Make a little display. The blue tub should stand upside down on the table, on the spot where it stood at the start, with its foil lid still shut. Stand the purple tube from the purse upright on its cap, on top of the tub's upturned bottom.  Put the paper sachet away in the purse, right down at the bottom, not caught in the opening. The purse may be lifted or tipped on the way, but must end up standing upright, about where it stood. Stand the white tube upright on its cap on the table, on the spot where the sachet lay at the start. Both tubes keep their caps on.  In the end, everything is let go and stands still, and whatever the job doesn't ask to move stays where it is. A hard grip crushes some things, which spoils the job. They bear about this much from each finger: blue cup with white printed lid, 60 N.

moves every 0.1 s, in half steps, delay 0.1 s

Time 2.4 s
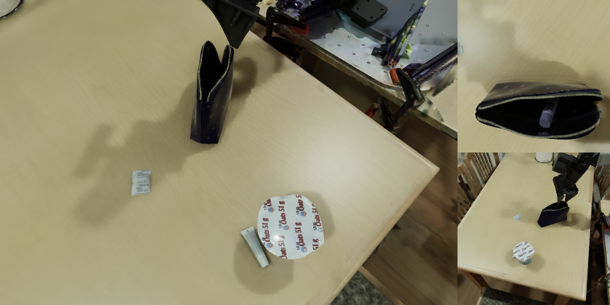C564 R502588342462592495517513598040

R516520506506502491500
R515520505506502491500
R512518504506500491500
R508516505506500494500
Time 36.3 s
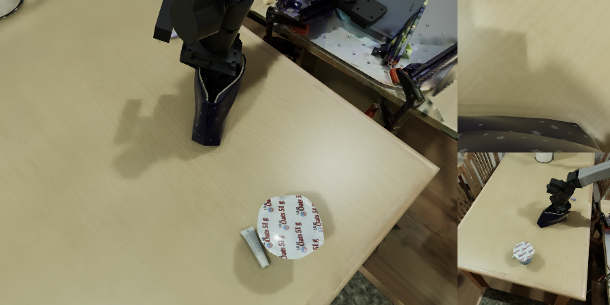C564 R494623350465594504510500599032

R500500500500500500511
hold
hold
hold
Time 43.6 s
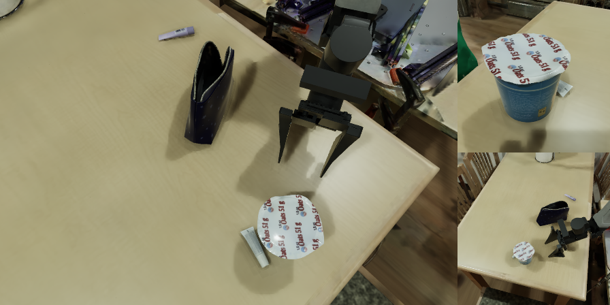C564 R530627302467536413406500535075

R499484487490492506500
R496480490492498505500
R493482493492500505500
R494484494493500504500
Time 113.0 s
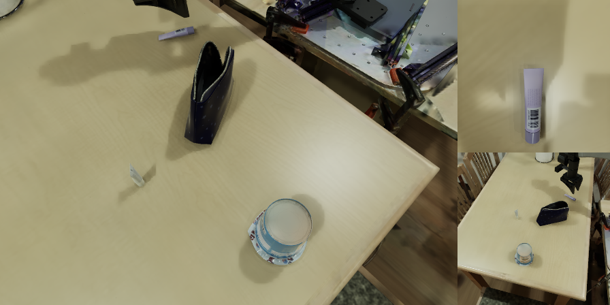C564 R474617396504600503480497598043

R476478484491500513500
R476478484491500513500
R475478483492500514500
R477480486491500513500
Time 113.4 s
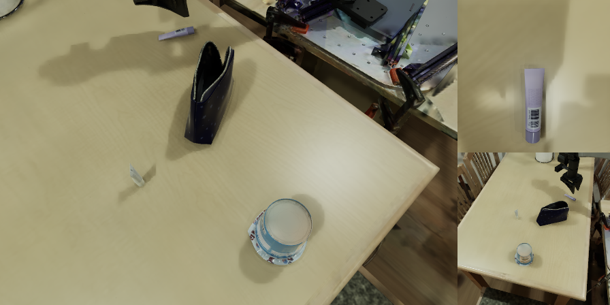C564 R474617395504600503480498598043

R484484489495500510500
R487486491496500509500
R490488495498500508500
R492488495499500506500
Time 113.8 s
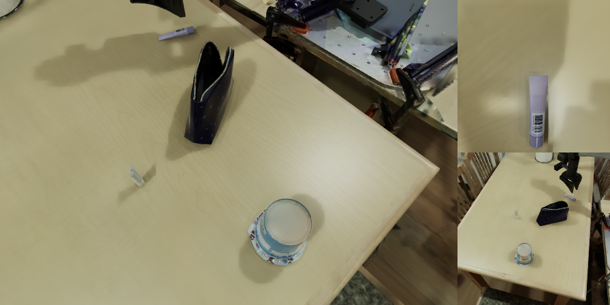C564 R472616394501600500480500598043

R496488498
R497488499
R500490500
R500492500
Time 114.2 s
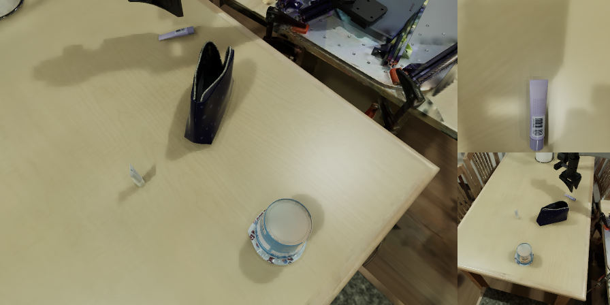C564 R471615394499600500480500598043

R502496499
hold
R504500502
R504502502
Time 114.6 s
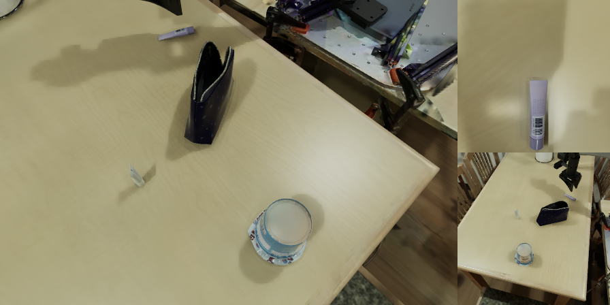C564 R471614394499600500480500598043

R504502502
R504502502
R504502502
R503502501
R504502500
R503502501
R502516503501500494500
R500532504502500489500
R498556504504500481500
R495574503504500473500
R499584506505500471500
R510578508504500473500
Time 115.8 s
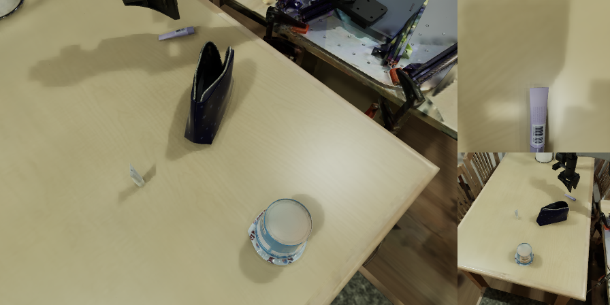C564 R469620393505600501480500598043

R513562509503500479500
R507548507502500485500
R502546506501500487500
R502544506501500490500
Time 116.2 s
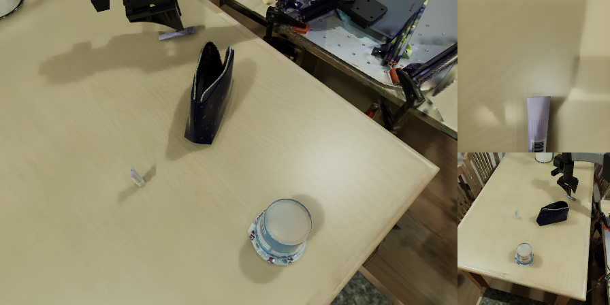C564 R470625394511599503480499598043

R506546506501500490500
R506546506500500493500
R508550505500500493500
R508554505500500493500
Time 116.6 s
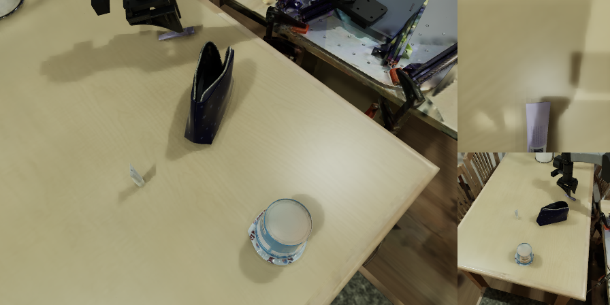C564 R470627394513599503481499598043

R505548504500500493500
R500540504
R502538503
R502538503
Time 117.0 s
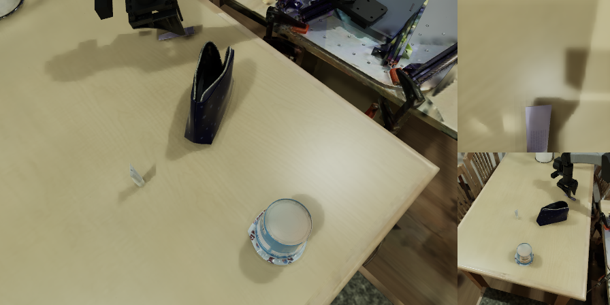C564 R471628394513599503481499598043

R502538503
R502538503
R502534503
R502522503
R501508502
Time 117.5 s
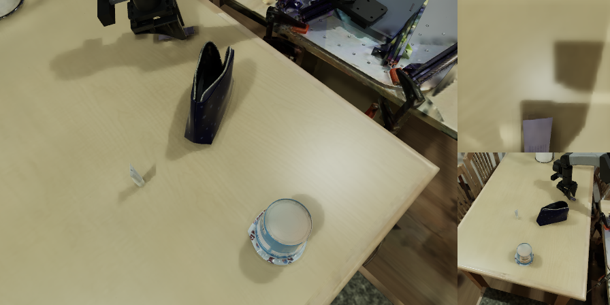C564 R471633395516599503481500598043

hold
hold
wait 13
R500498500500500500495
R500496500500500500495
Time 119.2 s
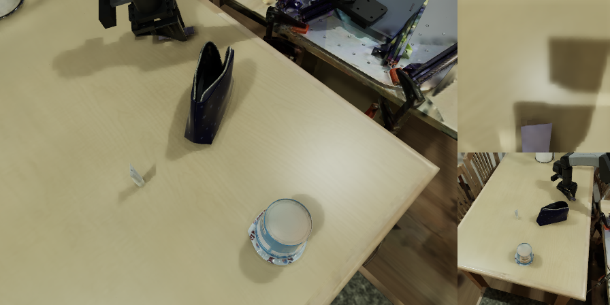C564 R471634395516599503481500598039

R500496500500500500490
R500496500500500500490
R500498500500500500490
R499498498499500503490
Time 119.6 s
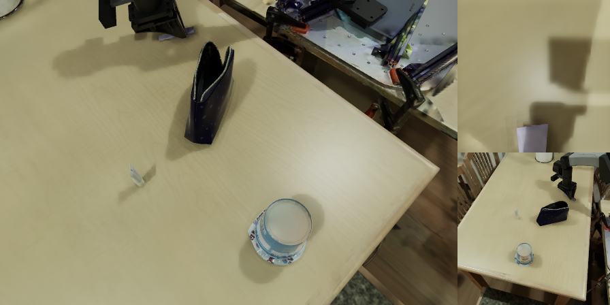C564 R471634395516599503481500598023

R497498499499500503490
R500498500501500502494
R500496500500500500494
R500496500500500500495
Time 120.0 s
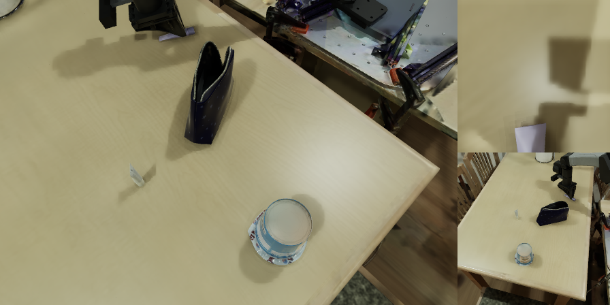C564 R471634395516599503481500598010

R500496500500500500495
R498498501501500502495
R498498501501500502505
R497480499499500506500
R497462499498500508500
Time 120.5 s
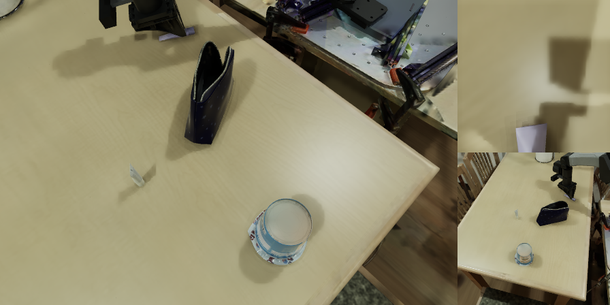C564 R471634395516599503481500598010

R498430489496498519500
R495402482494496528500
R500382460489490535500
R500378436486484542500
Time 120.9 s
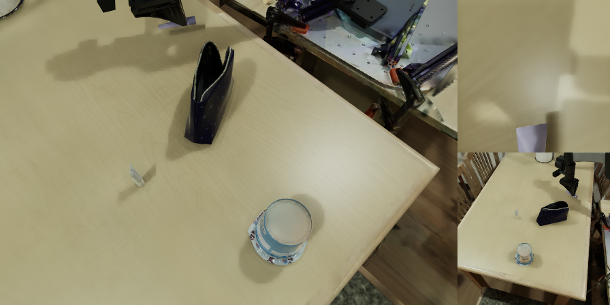C564 R472623395509600501480501598010

R504382417484480541500
R507390410482480540500
R509400406480480539500
R515408405478482540500
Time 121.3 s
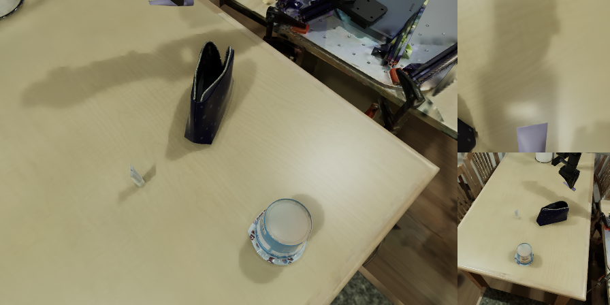C564 R475600381484598492467502594010

R518426408479484537500
R516442409479486534500
R509456414479488530500
R509470414480490529500
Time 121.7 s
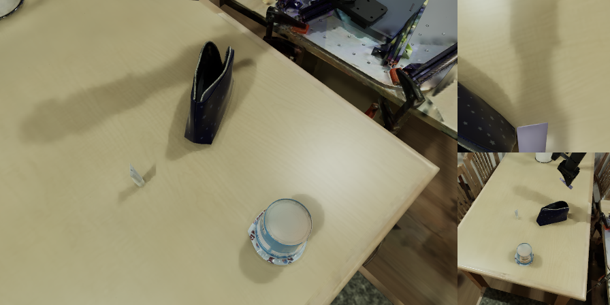C564 R480589368469593481456504590010

R510474411480490529500
R511474410479490530500
R512474407478490533500
R509476406476492534500
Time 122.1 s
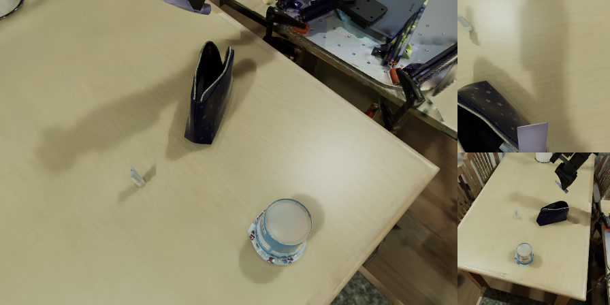C564 R486586355461587470448506585010

R509480406476492534500
R495482429481498526500
R497486428481498526500
R501486423479496527500
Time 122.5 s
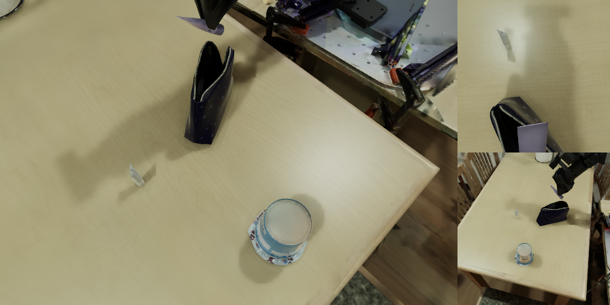C564 R491585343454579461441505581010

R512490414478494528500
R509486428482496523500
R507484422477494524500
R506484420477496527500
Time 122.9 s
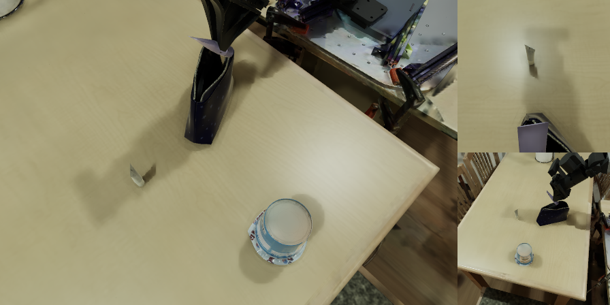C564 R496586332449572453435504576010

R512488414475494528500
R507488429479496523500
R511486424476494522500
R509486421473494524500
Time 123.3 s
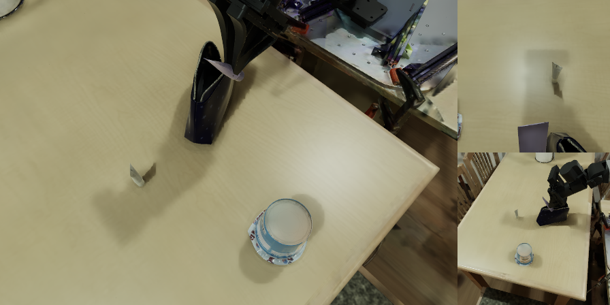C564 R500587322446563444430503572010

R514492410472494527500
R511490427476494522500
R512494421475492521500
R510504418476492522500
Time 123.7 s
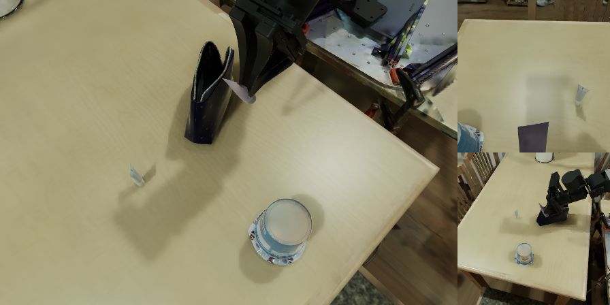C564 R505586312444551435426504567010

R515518412477492524500
R512524429483494518500
R518526424481490519500
R516522424478490521500
